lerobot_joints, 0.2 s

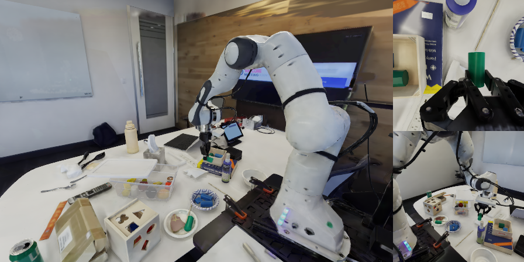R joints -3 38 -11 -113 11 140 -47, 539 -131 149, -17 5 -98, -42 90 12, 30. Camera -94 563 658, 68 -65 -34, -68 -73 3
{"j1.pos": -3.3, "j2.pos": 37.8, "j3.pos": -10.6, "j4.pos": -113.5, "j5.pos": 10.7, "j6.pos": 140.0, "j7.pos": -47.2, "grip.pos": 34}

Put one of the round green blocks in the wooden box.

{"j1.pos": -4.9, "j2.pos": 42.8, "j3.pos": -12.5, "j4.pos": -103.5, "j5.pos": 8.1, "j6.pos": 132.7, "j7.pos": -47.5, "grip.pos": 0}
